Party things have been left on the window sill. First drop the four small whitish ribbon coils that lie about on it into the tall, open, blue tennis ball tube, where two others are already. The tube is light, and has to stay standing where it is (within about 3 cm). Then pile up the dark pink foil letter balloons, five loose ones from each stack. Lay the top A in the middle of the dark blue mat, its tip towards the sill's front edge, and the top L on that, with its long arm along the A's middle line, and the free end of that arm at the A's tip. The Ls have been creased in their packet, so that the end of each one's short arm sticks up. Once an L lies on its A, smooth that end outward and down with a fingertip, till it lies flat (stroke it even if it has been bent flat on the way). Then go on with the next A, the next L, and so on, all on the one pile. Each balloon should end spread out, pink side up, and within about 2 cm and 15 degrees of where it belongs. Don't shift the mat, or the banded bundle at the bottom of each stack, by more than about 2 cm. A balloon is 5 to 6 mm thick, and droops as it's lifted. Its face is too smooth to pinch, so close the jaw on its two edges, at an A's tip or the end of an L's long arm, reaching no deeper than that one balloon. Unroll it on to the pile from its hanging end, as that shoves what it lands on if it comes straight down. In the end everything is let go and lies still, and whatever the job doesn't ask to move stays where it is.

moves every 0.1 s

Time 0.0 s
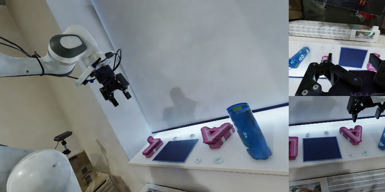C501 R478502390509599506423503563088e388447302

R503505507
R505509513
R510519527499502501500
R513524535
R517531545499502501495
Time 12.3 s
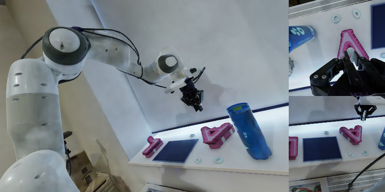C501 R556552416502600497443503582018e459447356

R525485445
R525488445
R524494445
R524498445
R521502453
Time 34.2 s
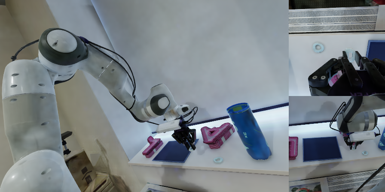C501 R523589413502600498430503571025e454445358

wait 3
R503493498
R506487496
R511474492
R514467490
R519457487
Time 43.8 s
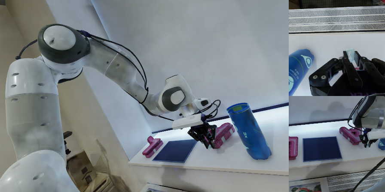C501 R541588397502600498430503571022e460447355

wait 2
R504493500
R507486500
R511472499
R513462498
R518451498
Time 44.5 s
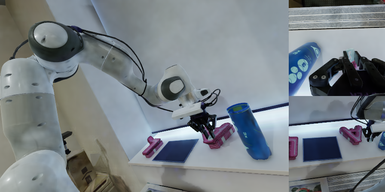C501 R546576396503600498430504571022e457444352

R521446498
R524444498
R524445496
R528454489
R531460483
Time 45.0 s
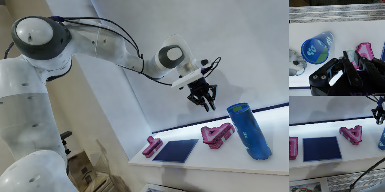C501 R560548393503600498430504571022e454442349

R532480474
R531495471
R524510473
R519513478
R511510487
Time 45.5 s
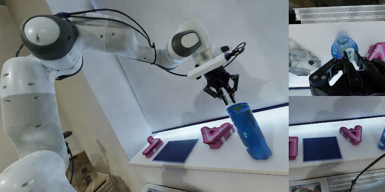C501 R574549379502600497430504571022e461446348

R507508490
R503503497
hold
R500499502
hold
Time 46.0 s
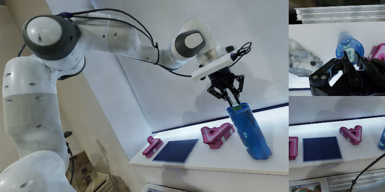C501 R575550377503600498430504571022e463446348

hold
hold
hold
R499500500500500500539
R500500500500500500539
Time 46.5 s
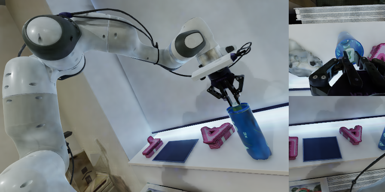C501 R575550377502600498430503571027e463446348

R500500500500500500538
R500500500500500500529
R500500500500500500520
R500500500500500500511
hold
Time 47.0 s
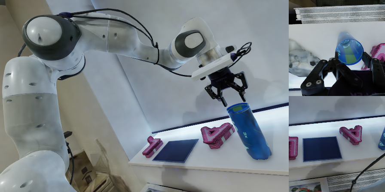C501 R575550377502600498430503571061e463446348

hold
hold
hold
hold
hold
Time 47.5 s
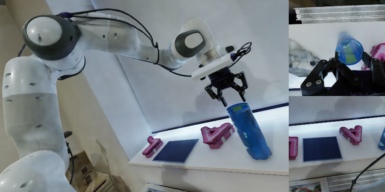C501 R575550377502600498430503571061e463446348

hold
hold
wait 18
R496498506
R493496512
R487494523
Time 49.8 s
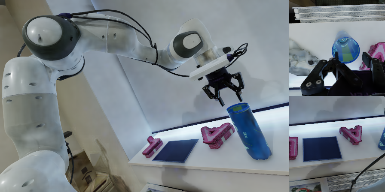C501 R573549381502600498430503571061e462446348

R484494529499499500500
R479498539499498500504
R476501545
R475508547500499500505
R476513546
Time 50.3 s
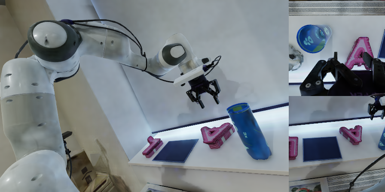C501 R561550403501600498428502569065e458445353

R478520542500499499500
R481524540
R485523532499499499500
R489519525
R493512516
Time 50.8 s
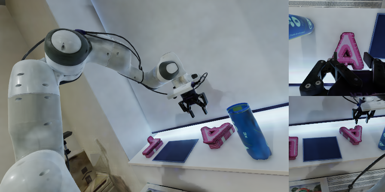C501 R552560420502600497426503567066e459448359

R496508511
R499504504
R501502501
hold
hold
hold
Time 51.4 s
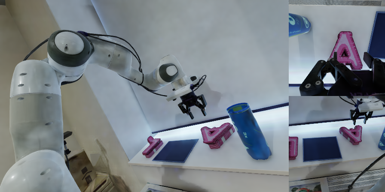C501 R551562422502600497426503568066e460448360

hold
hold
R498507498
R496514496
R493527492
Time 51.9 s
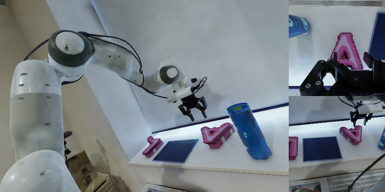C501 R550566421502600497426503568066e460449360

R492533490
R490539488
R490540488
R493537491
R496533494
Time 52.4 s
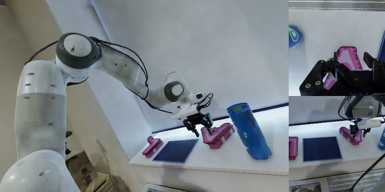C501 R546585416502600497426503568066e464452362

R499523497
R500516499
R501508499
R501507499
R501504499500500500460
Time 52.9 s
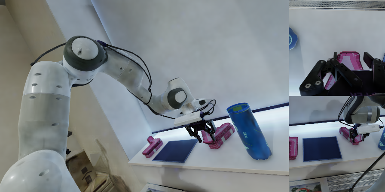C501 R545592415502600498426503568064e466455364

R501502500500500500460
R501500500500500500460
R500500500500500500460
R500500499500500500460
R500500499500500500460
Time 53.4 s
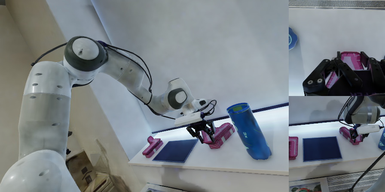C501 R545592416502600498426503568051e466455364

R501493500500500500460
R501487501
R503473503
R504466505501500501490
R508460510
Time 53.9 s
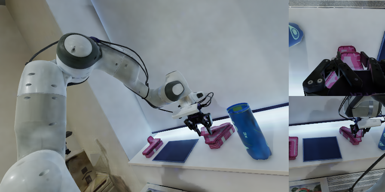C501 R547581417503600498427503568051e464452362

R511460514501500502490
R516463519
R519465522501500502490
R519469521
R516470519
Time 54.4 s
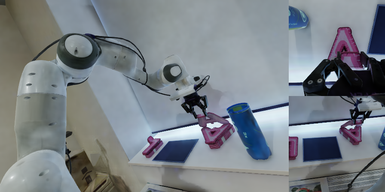C501 R556562427501600500427501568051e464452362

R510476512
R506481508
R502492503
R501498501
hold
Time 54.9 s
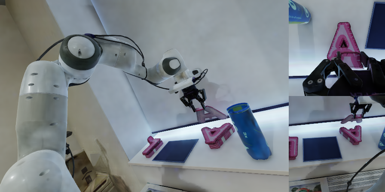C501 R558556429500600499426501568051e464453363

hold
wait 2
R494498506
R488497511
R477494520
R471493524
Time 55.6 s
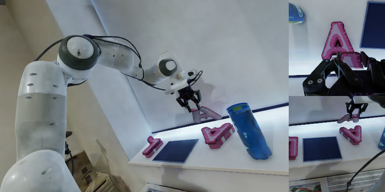C501 R552555436500600500427500568051e462452364

R462492531
R457493534
R452497534500501500490
R452501531
R453510525
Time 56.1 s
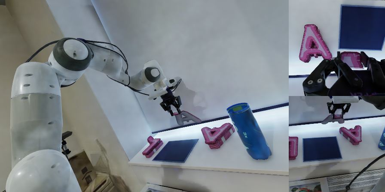C501 R528553453500600500427499568051e454448367

R454516521
R462520512
R471519505
R473523501
R469527502500501500490
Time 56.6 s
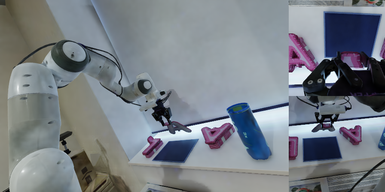C501 R510564459499600500427499569051e449447368

R468529502
R473528500
R481527493
R485527488
R487526484
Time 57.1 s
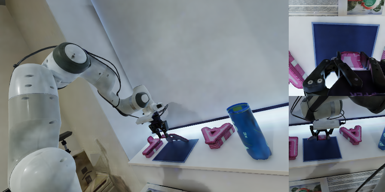C501 R498578456499600500428499569051e448447370

R486526483
R486528484
R487530486
R491533490
R493533493
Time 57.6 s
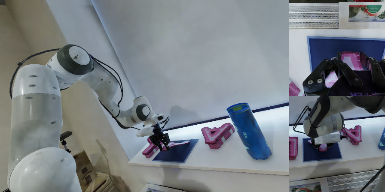C501 R491594449499600500428499569051e449449373

R496529496
R498525497
R500518498
R500514499
R500506500500500499515
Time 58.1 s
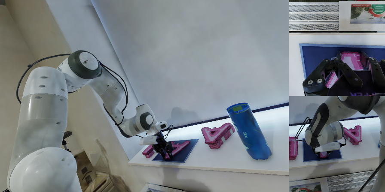C501 R490604447499600500428499569051e452454377

R501501501499500499515
R501499500499500499516
R501500500499500500509
hold
hold
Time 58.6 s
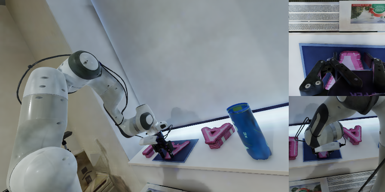C501 R490604448500600500428500569067e452454378

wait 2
R500492500
R500484500
R494470507
R488463512
R478461526
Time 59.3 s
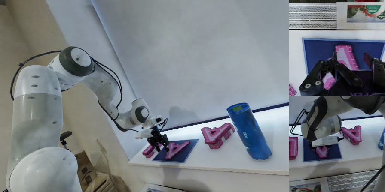C501 R487592452500600500428500569067e447449374

R474463535
R470465542
R471464540
R473463538
R472464538500502500500
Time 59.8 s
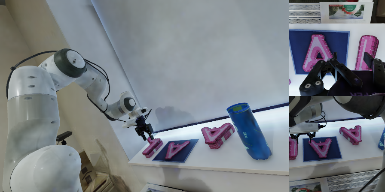C501 R473573472500600500428500569067e440447374

R476470534
R480475528
R489485518
R492490512
R496496505
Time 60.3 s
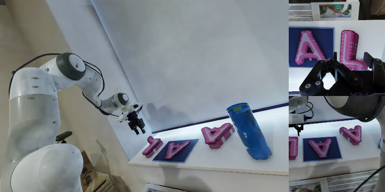C501 R465563483500600500429500570067e438448377

R499499502
hold
hold
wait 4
R497507499
R495514497
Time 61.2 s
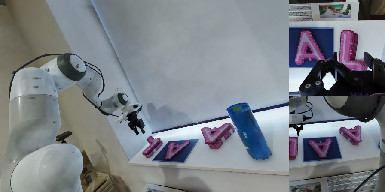C501 R464564483500600500429500570067e438449378

R491527494500501500500
R490534493500502500500
R488539492
R488540492501502500500
R491537494
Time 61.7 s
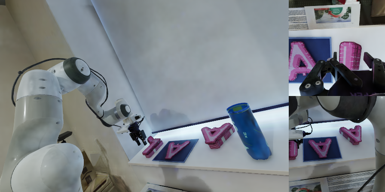C501 R458583480499600500431500572067e439452382

R495533496
R499523499
R501515499
R501508500
R501507500
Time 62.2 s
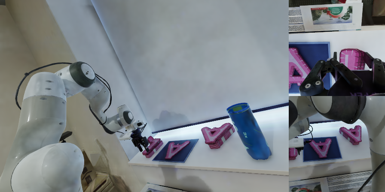C501 R457592479499600500431500572067e440456386

R501505500500501499460
R501502500500501499460
R501499500500500500460
R501499500500500500460
R501500499500500500460
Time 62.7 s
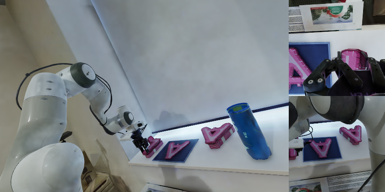C501 R458593479500600500431500573049e440456386

R500500500500500500460
R499500500500500500460
R500492500
R501485501
R504472502
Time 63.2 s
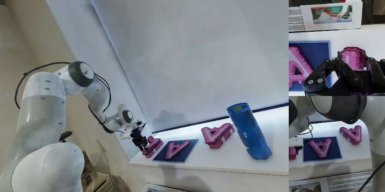C501 R458589479500600500432500573049e439455385

R505465504
R510459509
R513458513
R519462519
R523465522
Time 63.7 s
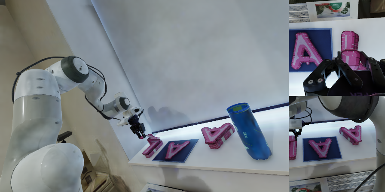C501 R465568486500600500432500573049e439451380

R522468521
R519469519
R512475513
R509481509
R504493504
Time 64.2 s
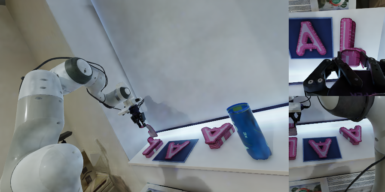C501 R473555493500600500431500573049e440453382

R502500502
R500502500
hold
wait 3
R506502495
R512504490
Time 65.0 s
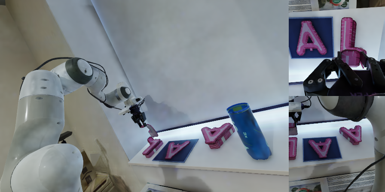C501 R474556492500600500432500573049e441453382

R523508480500499500490
R529510474
R537512466500498500490
R541513463
R542514462501498500490
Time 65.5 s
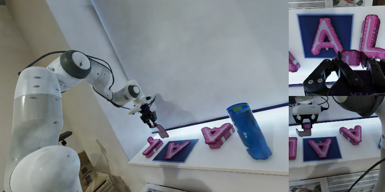C501 R493561476500600499430501571049e445450376

R541515463501498500490
R532515469500498500490
R523514475
R505516484
R495519486
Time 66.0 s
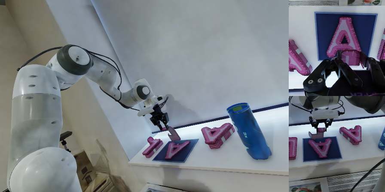C501 R505570463500600499428500570049e449449372

R484521484
R480520480
R480523480
R482526482
R485530485
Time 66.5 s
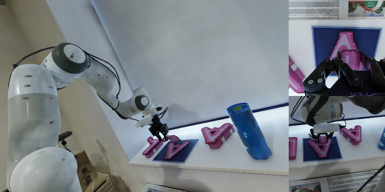C501 R496582453500600500428500569049e447447371

R487531486
R490533490
R493534493
R496530496
R498526497
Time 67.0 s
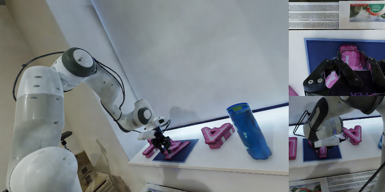C501 R491598449500600500428500569049e450451375

R500518499
R500515499
R500507500500500500518
R501502501500500500518
R501499501500500500518
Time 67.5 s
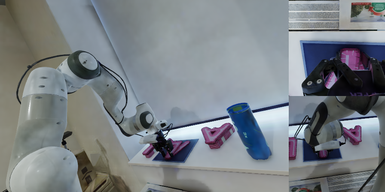C501 R491603448500600500428500570060e451454378

R500499500500500500511
hold
hold
hold
R500492501
R501484501
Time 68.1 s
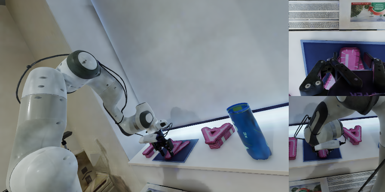C501 R491601449500600500428500570067e451454378

R507480511500500500460
R512482519500500500460
R520486534500500501460
R525488542499500501460
R526493547499500501460
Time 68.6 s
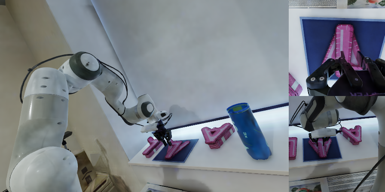C501 R500592463500600500428500569030e453456380

R524498547499500500466
R519504542500500500475
R516507538500500500485
R507510525500500500494
R499511517
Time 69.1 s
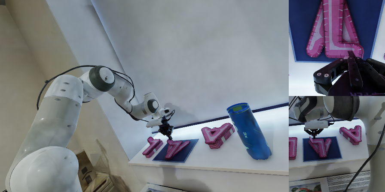C501 R507595481499600500428499569001e458469390

R493512510
R493513511
R493515510
R494514509
R494508508
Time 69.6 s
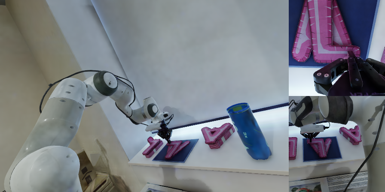C501 R502601485499600500428499569001e457473393

R494505508
R494502509
R494502508
R496496506
R497491505
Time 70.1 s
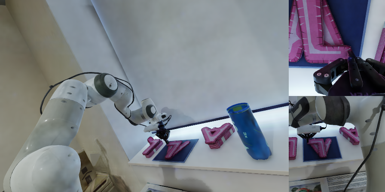C501 R499600489499600501428499569001e456474395

R498483503
R498479502
R499487500
R500497499
R500504499
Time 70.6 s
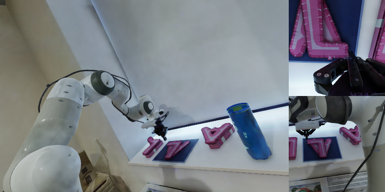C501 R498594489500600500428500569001e454471393

R500503501
hold
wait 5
R505498494
R510496487
R518493474500499500514
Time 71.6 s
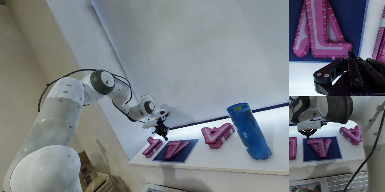C501 R501594486500600500428500569002e455470392

R522490466500498500509
R528488457500498500516
R532487452500499501507
R534487449500499501517
R534487450500498500510
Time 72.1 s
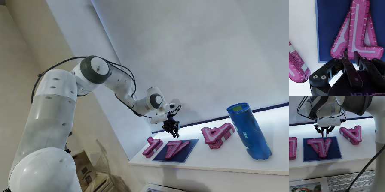C501 R519588463500600499427500568026e459460380

R531487452501498500517
R531487451501498500509
R533487450501498501518
R533487450500498501510
R532487452500498501518
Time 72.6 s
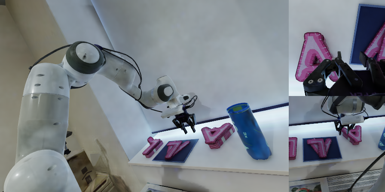C501 R537581437500600500425500566049e462454368

R531487452500499500509
R526489460500499500515
R521491466500498501506
R513493479500499501508
R509495485
